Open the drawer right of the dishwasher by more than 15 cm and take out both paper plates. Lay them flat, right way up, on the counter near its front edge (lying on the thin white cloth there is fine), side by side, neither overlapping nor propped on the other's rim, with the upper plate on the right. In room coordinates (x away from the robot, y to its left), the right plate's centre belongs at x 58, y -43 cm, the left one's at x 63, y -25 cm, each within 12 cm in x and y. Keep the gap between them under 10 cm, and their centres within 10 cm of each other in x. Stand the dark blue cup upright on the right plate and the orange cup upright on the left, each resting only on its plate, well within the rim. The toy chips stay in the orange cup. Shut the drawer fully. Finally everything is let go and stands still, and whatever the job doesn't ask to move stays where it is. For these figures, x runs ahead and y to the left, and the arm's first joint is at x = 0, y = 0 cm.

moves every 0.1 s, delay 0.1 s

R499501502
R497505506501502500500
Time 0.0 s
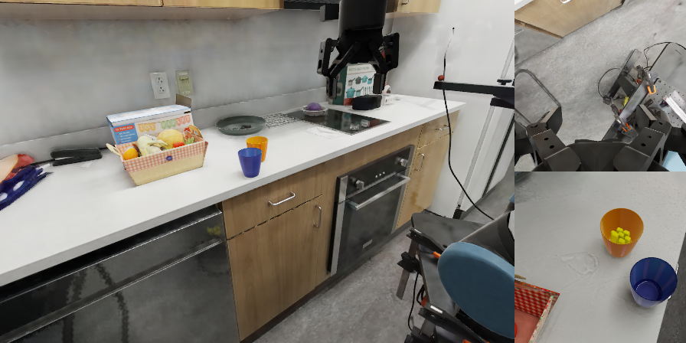C527 R546528376502600497599498515085

R494512512502504500500
R491519519503507500500
R488526524503508500500
R486532528504510500500
R484538531505512501500
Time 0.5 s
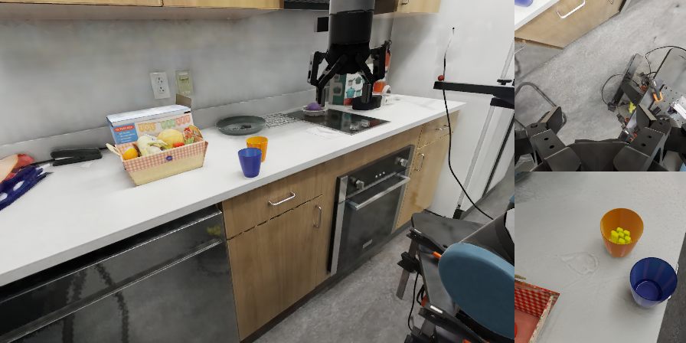C527 R542535384501600501600499506085

R483543532506514501500
R483548533506515502500
R483551531506516502500
R484554529506517503500
R484556526507518503500
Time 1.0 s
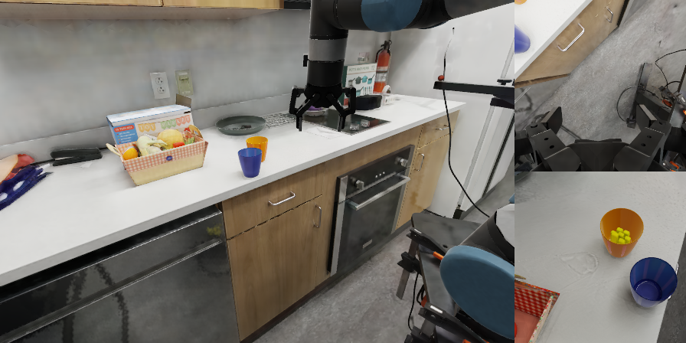C527 R534554399499599511599503483085

R486558523507519504500
R488557519507519505500
R491557514507519505500
R493554510507518506500
R495552505506518506500
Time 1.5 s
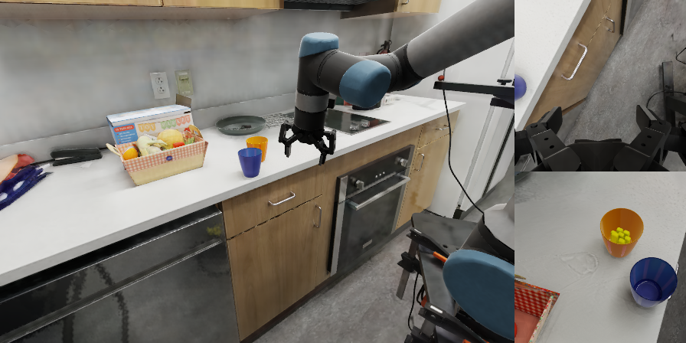C527 R528578410497597524589514456085

R498548501506518507500
R500545497506518507500
R502540495506517507500
R503536492505515507500
R505531491504514507500
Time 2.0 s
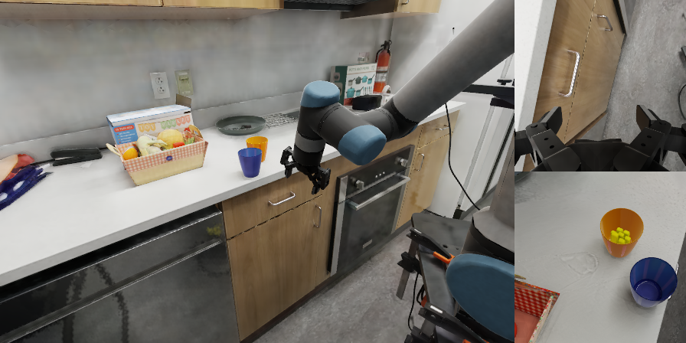C527 R527599410493593537569531435085

R506527489504513507500
R506523490503512506500
R506519489502509505500
R505514491502507504500
R505511492501505503500
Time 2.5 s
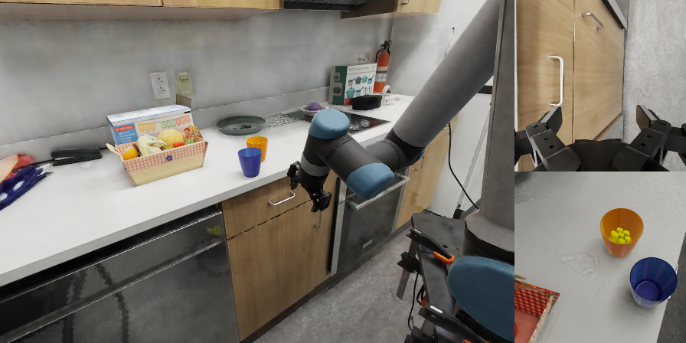C527 R529608407491590543553541426085

R503507494501504501500
R502505495
R501503497
R502503497
R502502497
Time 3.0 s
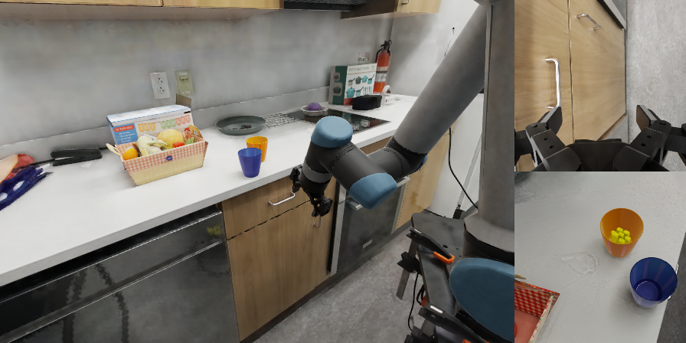C527 R529609406491589545550543425085

R502502498
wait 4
R499501503
R496502511504501499500
R492504523509503499500
R489507533515504498500
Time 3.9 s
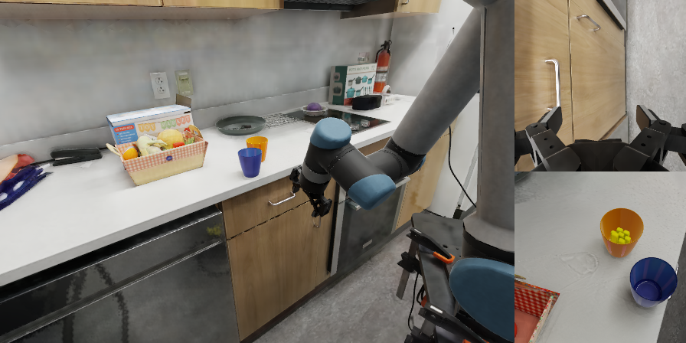C527 R529610408492588547550544426085

R486509539518506499500
R485512538520507499500
R485514535521509501500
R488517527522509501500
R492519519521509503500
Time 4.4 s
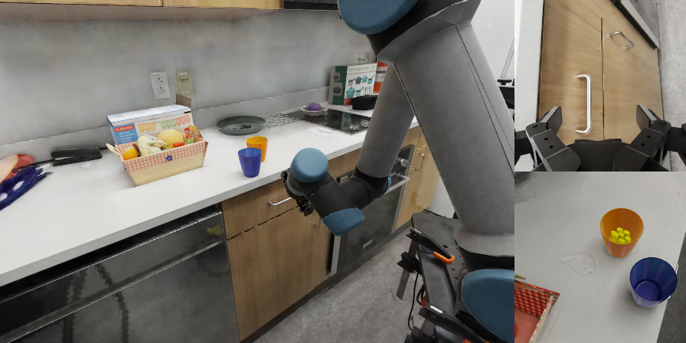C527 R523616425501568573542566438085

R496519510519508503500
R500518504516508504500
R501514500512506503500
R501510499508504502500
R500504500504502501500
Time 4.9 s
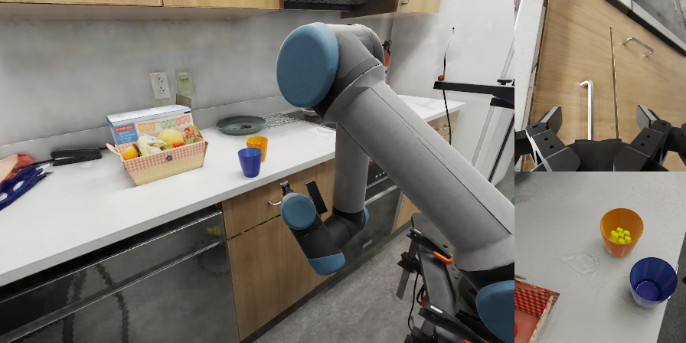C527 R523623427507549587533581452085

hold
hold
hold
hold
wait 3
R498501505500500500460
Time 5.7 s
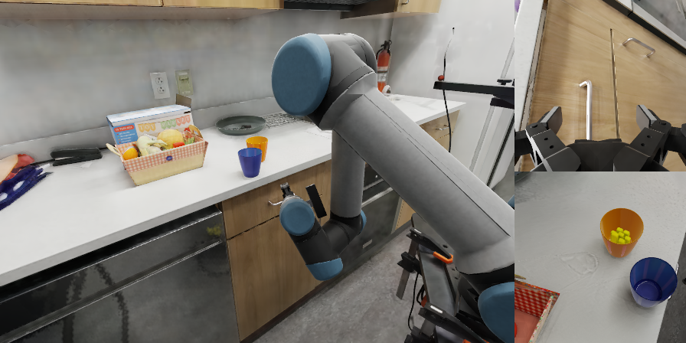C527 R523624428507548587532582452085

R497502511500500500460
R497502512500500500460
R497503512499500500460
R497503513499500500473
R498503512499500500483
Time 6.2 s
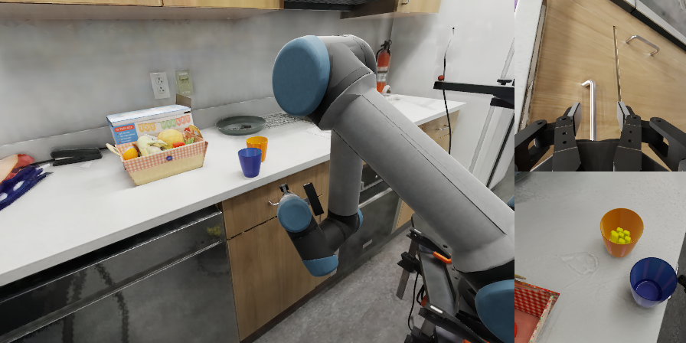C527 R521624432507548587532582452035

R498503511
R498504511
R498504513
R498504513
R499503508500500499491
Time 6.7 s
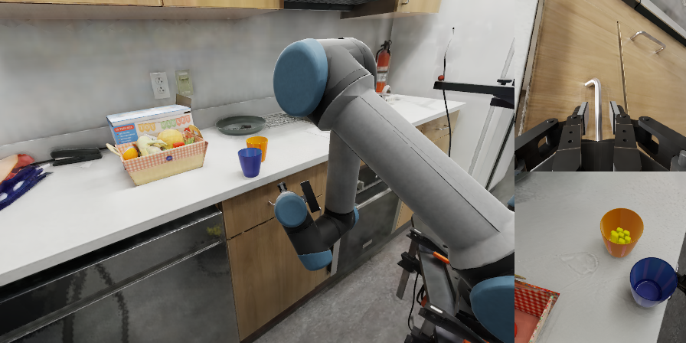C527 R520625437507548587531582452026

R500503504500500499491
R501501501500500500488
hold
R501500501500499500493
hold
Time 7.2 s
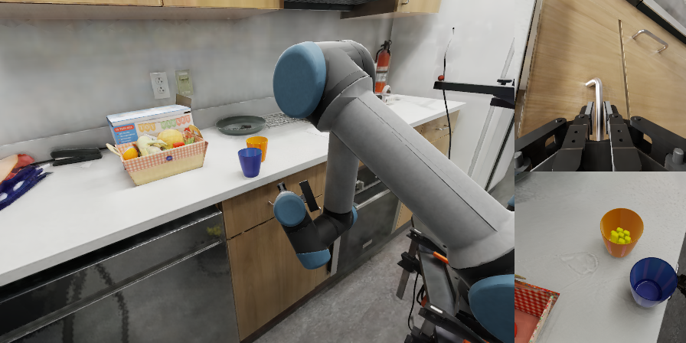C527 R520626438507548587532582452013

R501500500500500500493
hold
R503499496500501499491
R506499492499501498492
R509499488498502496492
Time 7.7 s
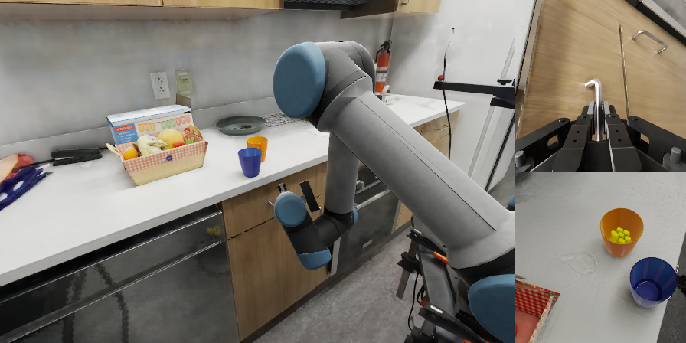C527 R520626438508548587532582452008

R509499486497503496492
R510499486497503495492
R510499485497503496492
R510499485497502495492
R511499485497503495492
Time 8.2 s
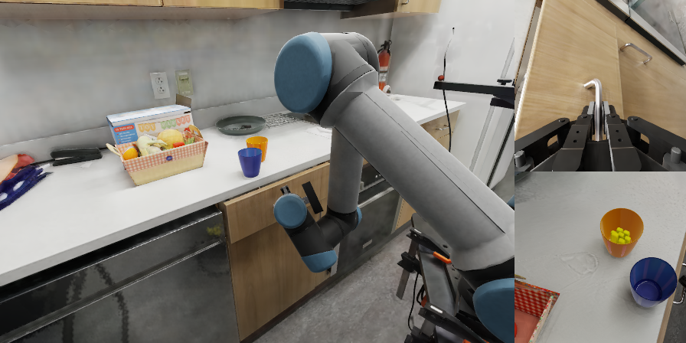C527 R524627432514551585536577447008

R510499486498502495492
R510499486498502496492
R510499486498502496492
R510499486497503496492
R510499486497503495492
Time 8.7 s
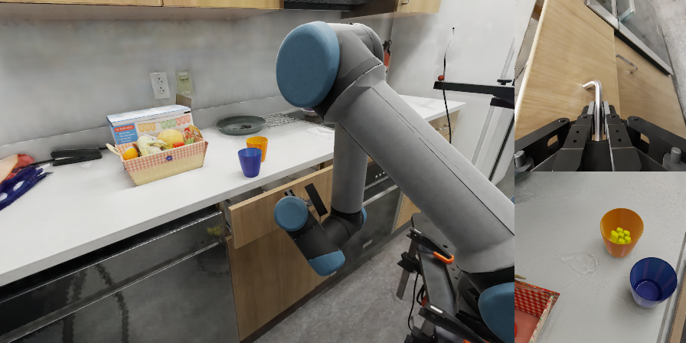C527 R529627425521554582539572443008

R511499485497503495492
R511498485497502495492
R511498485497502495492
R510498485497503495492
R510498486498503496492
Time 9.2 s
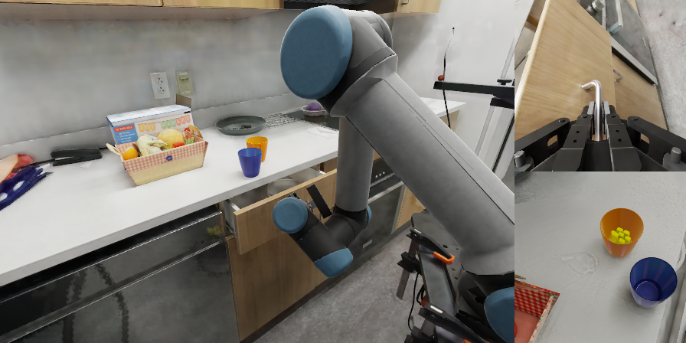C527 R533627419528556578542566437008

R510498487499502497492
R509498487
R510498486
R510498485
R510498485
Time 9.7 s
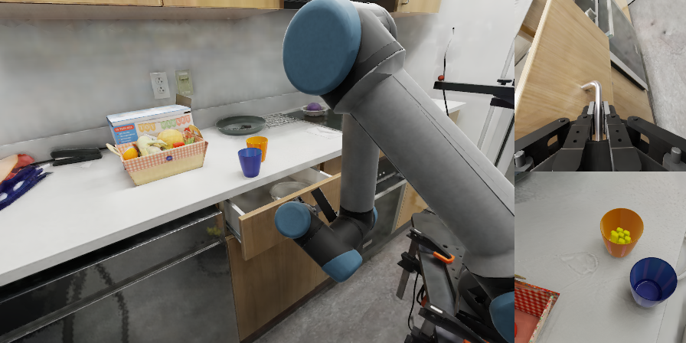C527 R537627413531556577543564436008

R510498486500501499492
R510498486
R510498486
R510498486500500499492
R510498486
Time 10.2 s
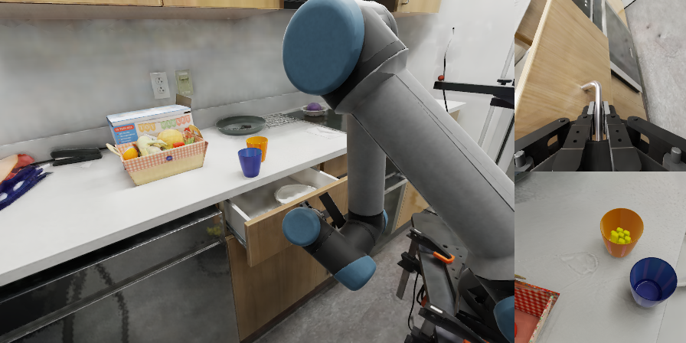C527 R541627407532556576543563435008

R510498486
R510498486500501499492
R510498486
R510498486
R510498486
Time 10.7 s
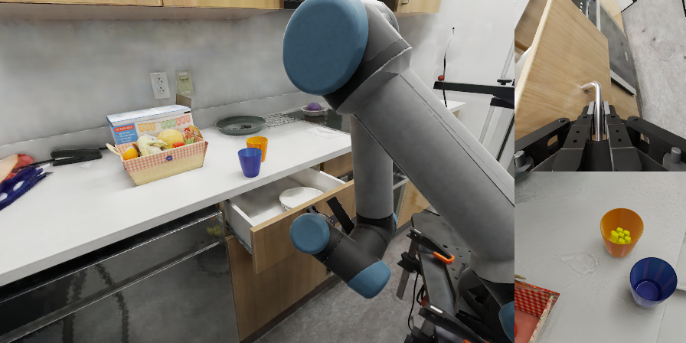C527 R545627401533557576543562435008

R510498486500500499492
R510498486
R510498486
R510498486
R510498486500501499492
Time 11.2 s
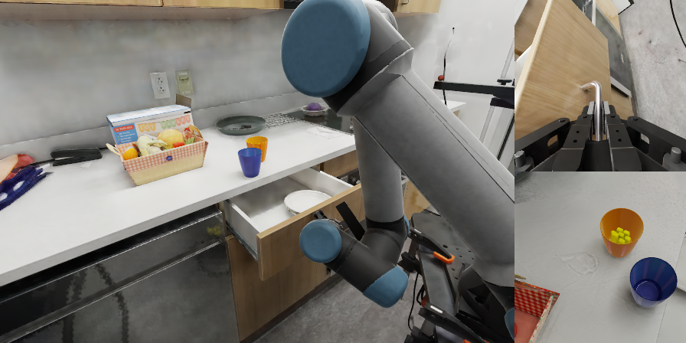C527 R550627394533557575544561434008

R510498486
R510498486
R510498485
R510498486500500499492
R508498488
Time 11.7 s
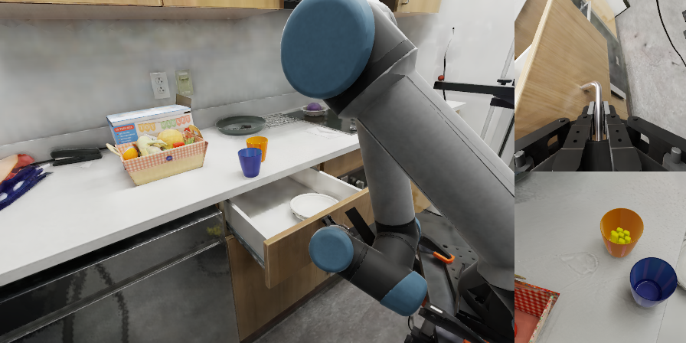C527 R554627389535557574544560433008

R507498490
R504497493501500500514
R502497496501500500513
R499494494501500500513
R497492490
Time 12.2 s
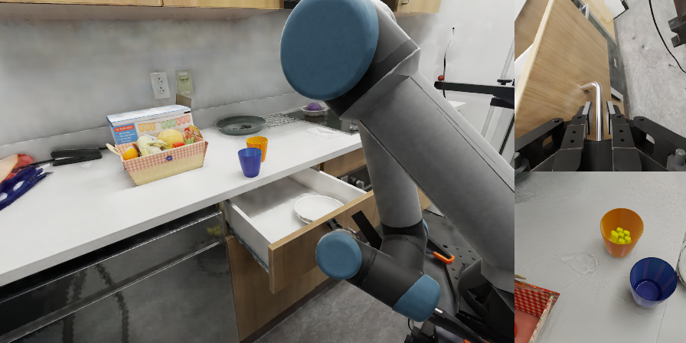C527 R556626385535557574544560433021

R496490487
R496490487
R497492490
R498490494502506503500
R498487497504512506500
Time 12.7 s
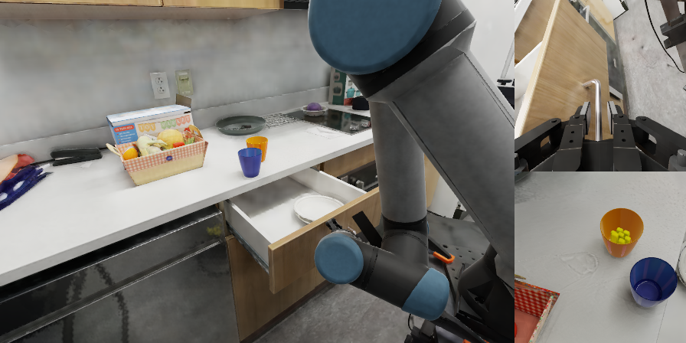C527 R554623381535557574544560433021

R498486498504513507500
R497486497504512507500
R497486497504513507500
R497486498505512507500
R497486498505513508500
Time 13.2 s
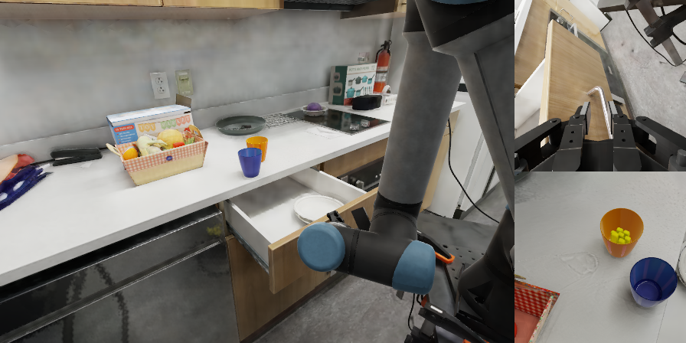C527 R553617379545556570523568430021

R497486498505514508500
R496487498504513507500
R496487498504512507500
R496486497504513508500
R496487498504512508500
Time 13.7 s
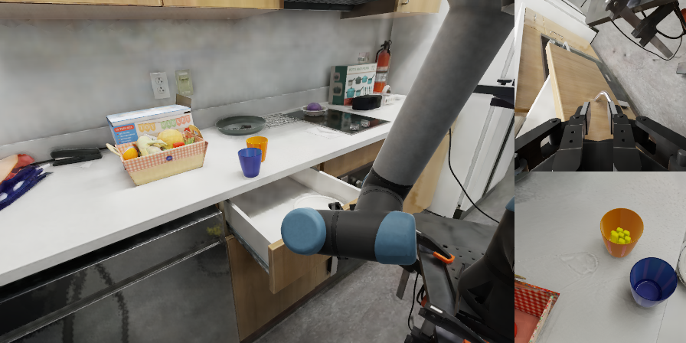C527 R552611378553557563499574433021

R497487498504513507500
R497487498504514507500
R497487498504513507500
R497487498504513508500
R497486498505514508500
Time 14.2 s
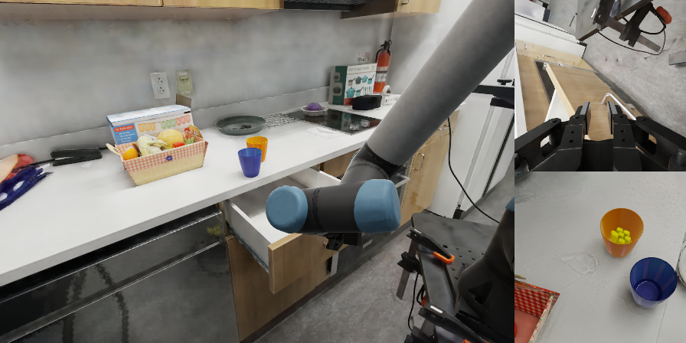C527 R551606377558559556481577439021

R497487498505513507500
R497487498504512507500
R497486498504513508500
R497487498504513507500
R498493499502507504500
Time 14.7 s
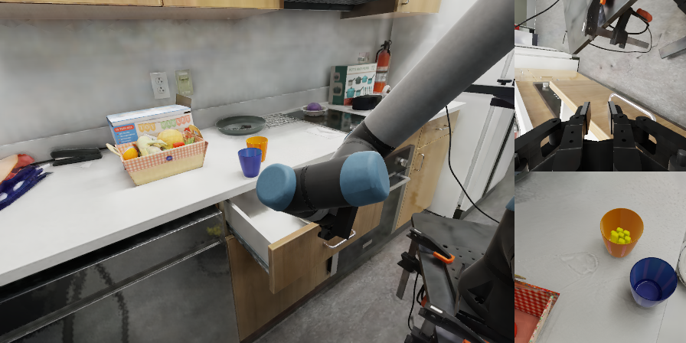C527 R550600376562563547460577450021

R499497500
hold
hold
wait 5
R493499506500501501500
R474497523500504504500
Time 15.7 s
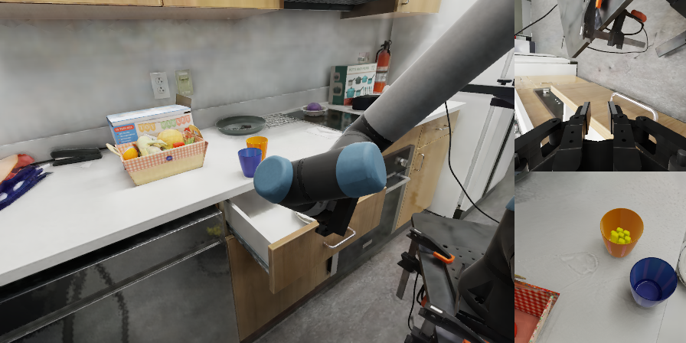C527 R550599376562564545456576453021

R452494546500508507500
R438492566499511510500
R437492575499512510500
R448493569499510510500
R466496549500507506500
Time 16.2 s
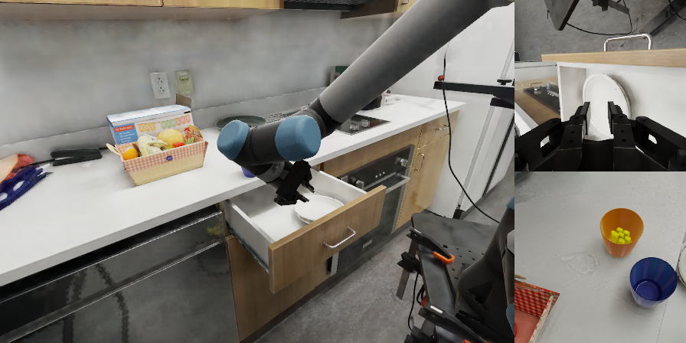C527 R527595400559572537441569459021

R485499523500503503500
R496502506
R500502499
R500502499
R501502499
